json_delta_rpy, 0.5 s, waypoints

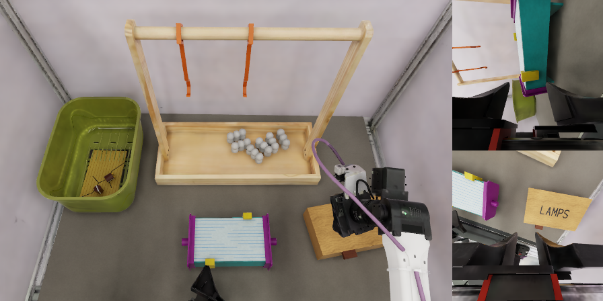R 263 -309 243, 38 20 -90, 34 -94 -7, 43. L 146 41 104, 88 -42 -23, -24 4 -97, 87. Camera 4 -2 1050, 50 0 -86, 1 -100 1

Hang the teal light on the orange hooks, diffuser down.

{"right": {"position": {"x": 7.7, "y": -12.0, "z": 8.0}, "rotation": {"roll": -4.0, "pitch": -1.1, "yaw": -4.2}, "grip": 0.50}, "left": {"position": {"x": 16.6, "y": -34.1, "z": -0.1}, "rotation": {"roll": -2.3, "pitch": -4.8, "yaw": 6.2}, "grip": 1.00}}
